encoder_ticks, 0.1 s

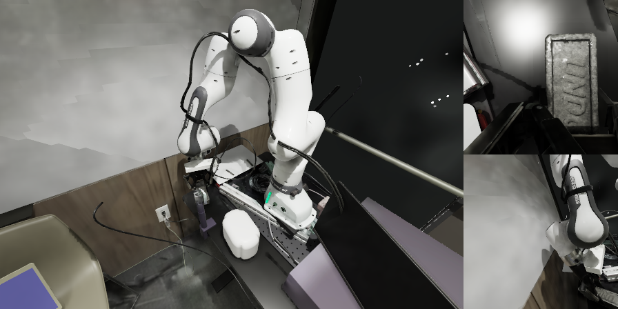R joints 11 22 23 -149 17 155 33, 272 254 34, -33 12 -94, 28 96 2, 50. Camera -309 501 732, 64 -47 -61, -59 -81 0
2168,2297,2313,352,2238,3813,2429,50

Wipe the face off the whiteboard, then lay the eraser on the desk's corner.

2185,2321,2304,363,2218,3798,2437,10
